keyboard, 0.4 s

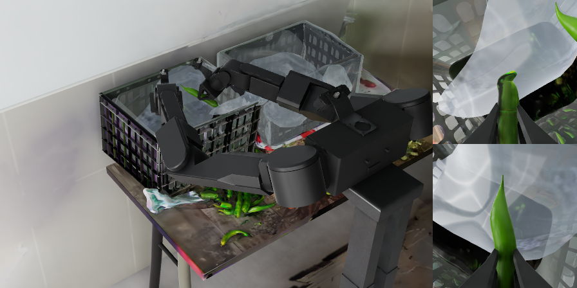R -50 1297 1872, -55 78 30, 47 0 88, 14. L -165 1284 1772, -9 80 59, 99 1 13, 19. Camera 1552, 0 63 78, 100 0 0

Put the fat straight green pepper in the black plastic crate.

R> d1 f54 s2 k1 e4 l1 x5 L> a2 f68 w4 k1 q6 x4
